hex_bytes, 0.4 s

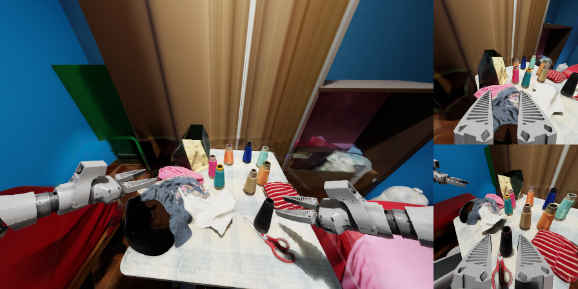R 255 454 254, -61 62 50, 71 13 70, 76. L -293 399 353, 49 46 74, 83 0 -55, 76. Base. Camera 658, 0 56 83, 100 0 0

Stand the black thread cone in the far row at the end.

7C7819B808057F980D6CD8008008008008008005B2800800800
